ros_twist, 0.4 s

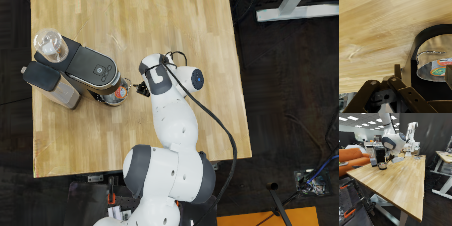R 607 66 126, 18 65 -74, -97 25 -2, 61. Camera 192 -96 1471, 21 2 -98, 10 -100 0

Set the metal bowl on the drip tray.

twist: {linear: {x: -0.002, y: 0.001, z: 0.000}, angular: {x: 0.00, y: 0.02, z: 0.01}}
gripper: {position: 0.060}
